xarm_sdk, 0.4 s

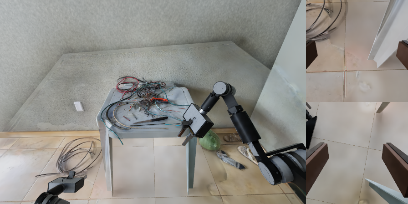R 633 -138 66, -10 46 -88, 98 21 0, 51. L 635 455 -257, 74 -1 -67, -1 -100 0, 74. Base. Camera 125 1 590, 85 0 -53, 0 -100 -1
right.set_servo_cartesian([633.1, -137.9, 65.9, 180.0, -28.2, 101.9])
right.set_gripper_position(585)
left.set_servo_cartesian([635.4, 455.3, -257.3, 180.0, -47.9, -0.7])
left.set_gripper_position(850)
base.move(0.0, 0.0, 0.0)

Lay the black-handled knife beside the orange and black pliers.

right.set_servo_cartesian([633.1, -137.9, 65.9, 180.0, -28.1, 101.8])
right.set_gripper_position(565)
base.move(18.0, 6.3, 0.0)
